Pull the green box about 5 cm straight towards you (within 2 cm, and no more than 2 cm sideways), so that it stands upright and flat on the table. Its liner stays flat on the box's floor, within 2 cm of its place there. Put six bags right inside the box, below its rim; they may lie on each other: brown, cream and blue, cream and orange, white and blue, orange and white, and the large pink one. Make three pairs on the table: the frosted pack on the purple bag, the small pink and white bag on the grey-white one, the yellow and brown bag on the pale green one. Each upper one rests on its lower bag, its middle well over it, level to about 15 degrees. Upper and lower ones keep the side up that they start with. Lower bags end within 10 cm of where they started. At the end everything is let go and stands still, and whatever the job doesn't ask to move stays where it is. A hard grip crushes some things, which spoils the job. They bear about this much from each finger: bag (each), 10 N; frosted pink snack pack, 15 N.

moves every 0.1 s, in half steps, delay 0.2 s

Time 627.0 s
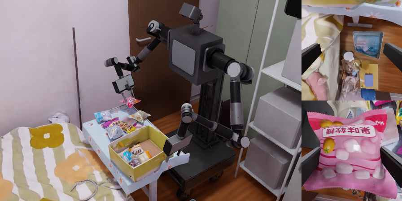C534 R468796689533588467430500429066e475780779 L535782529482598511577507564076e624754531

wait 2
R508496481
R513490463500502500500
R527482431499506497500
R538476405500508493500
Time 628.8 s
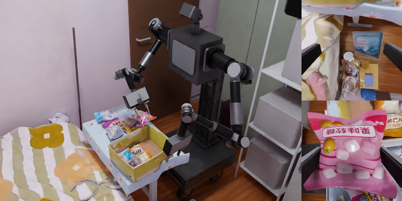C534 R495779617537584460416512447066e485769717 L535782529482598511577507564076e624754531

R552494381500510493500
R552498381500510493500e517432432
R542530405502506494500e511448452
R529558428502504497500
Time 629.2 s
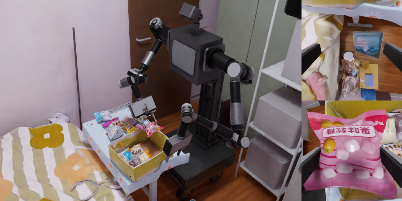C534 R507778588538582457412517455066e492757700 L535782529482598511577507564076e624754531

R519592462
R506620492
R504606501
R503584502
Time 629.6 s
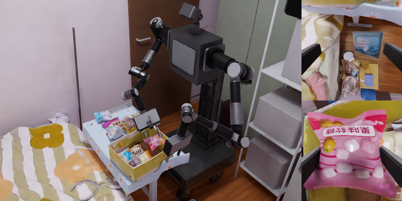C534 R512792574539581455411519457066e495750694 L535782529482598511577507564076e624754531

R501556503
R501534503
R502516501500500500510
R500504500500500500510
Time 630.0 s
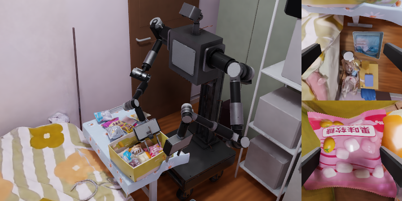C534 R512809574539581456411519458066e497754695 L535782529482598511577507564076e624754531

hold
hold
hold
hold
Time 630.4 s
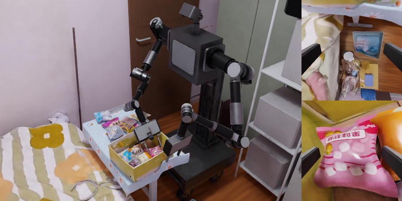C534 R512810574539581456411519458075e497754695 L535782529482598511577507564076e624754531

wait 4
R502480501
R500462500
R497428501
R496400502
R474404521501512503500
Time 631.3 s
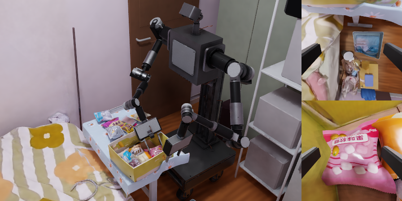C534 R513807575539581457412520457075e497754695 L535782529482598511577507564076e624754531

R454416543503522502500
R430454571508534503500e449538555
R412486590511546502500e449550572
R405504597509546504500
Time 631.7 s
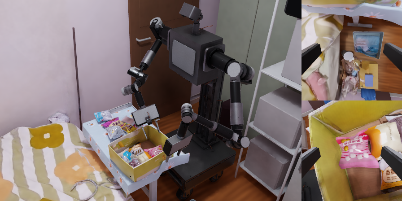C534 R509785579535582455409520465075e492753697 L535782529482598511577507564076e624754531

R404510599511546502500
R404514599511546502500
R405514597512546503500
R407516599512546503500
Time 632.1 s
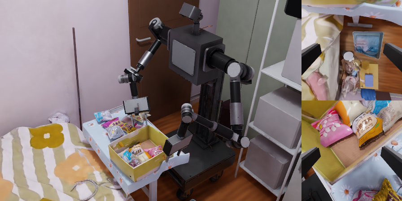C534 R487784602515587452402520506075e482765714 L535782529482598511577507564076e624754531

R407516599511546502500
R408516600511546502505
R407518599511546502505
R408516600511546502500
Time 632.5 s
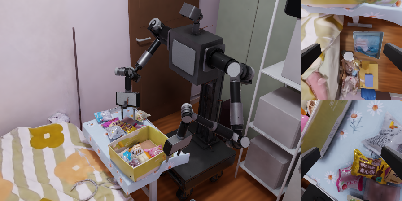C534 R469787621499591458409516537075e478770725 L535782529482598511577507564076e624754531

R407516601512546503500
R408516600512546501500
R405516600512548501500
R408518600512546503500
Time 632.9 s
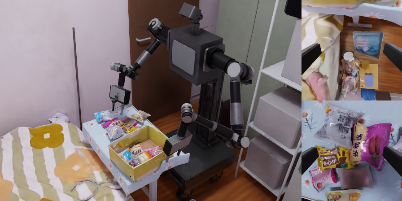C534 R446791645482594470431510571080e474774737 L535782529482598511577507564076e624754531

R412518597512546503500
R432540575509534501500
R454562551504522501500
R478558529503512499500e521518522
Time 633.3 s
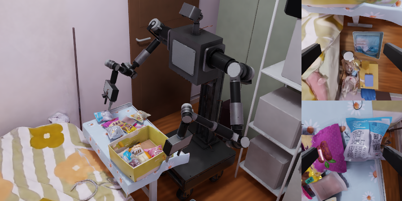C534 R427795665473595486459502591080e471775745 L535782529482598511577507564076e624754531

R496544509e522516510
R502522501
R502506501
hold
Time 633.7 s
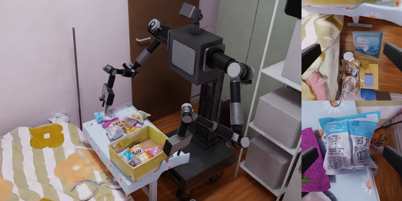C534 R422806671472596490466500594080e473777751 L535782529482598511577507564076e624754531

hold
R502514497500498500500
R504526493500496500500
R499540494500496500495
R492546494500498500495
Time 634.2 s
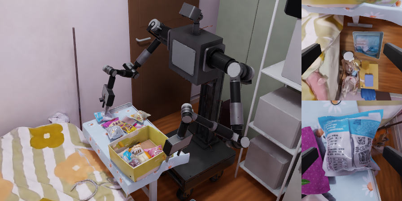C534 R422808671472595490465500594080e474778751 L535782529482598511577507564076e624754531

R494536498502500501495
R496524499502500501495
R498512499501500498495
R500504500501502498495
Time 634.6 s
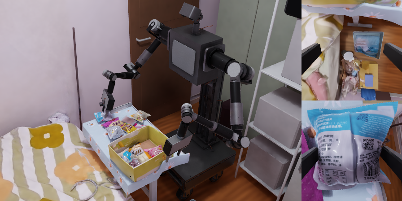C534 R420816670472595489464500593073e476779752 L535782529482598511577507564076e624754531

R500500500500500500495
R500500500500500500495
hold
hold
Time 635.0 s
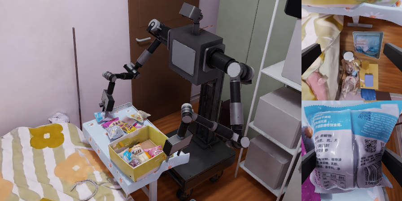C534 R420817670472596490464499593067e476779752 L535782529482598511577507564076e624754531

hold
R500480500
R500460500
R498432499
R498412499
